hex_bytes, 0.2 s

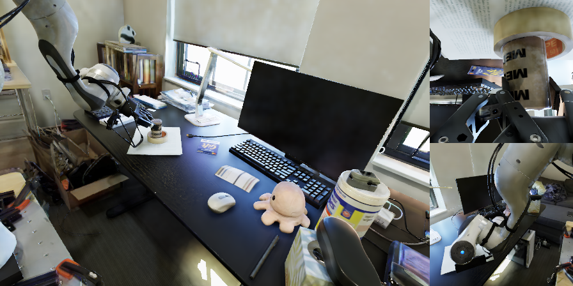R -212 412 911, 81 56 16, -20 1 98, 45. Camera 491, 6 45 89, 99 -13 0

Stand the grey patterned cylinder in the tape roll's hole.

83A80182B800800800F21
